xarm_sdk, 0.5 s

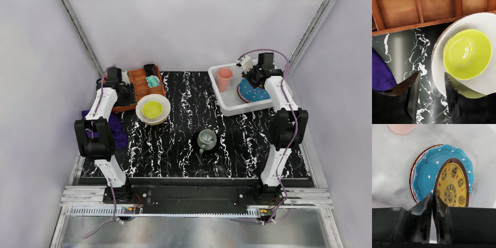R 535 -299 185, 68 16 -72, 59 -70 40, 4. L 430 308 142, 53 -10 -84, 11 -98 19, 32. Camera -186 23 975, 51 1 -86, 1 -100 -1
right.set_servo_cartesian([535.0, -299.4, 184.6, 150.6, -34.7, 57.9])
right.set_gripper_position(40)
left.set_servo_cartesian([429.7, 308.0, 141.9, 167.6, -30.5, 12.8])
left.set_gripper_position(319)

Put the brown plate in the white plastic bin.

right.set_servo_cartesian([571.5, -322.4, 161.1, 148.7, -36.4, 58.2])
right.set_gripper_position(0)
left.set_servo_cartesian([429.9, 307.8, 141.8, 167.6, -30.5, 12.8])
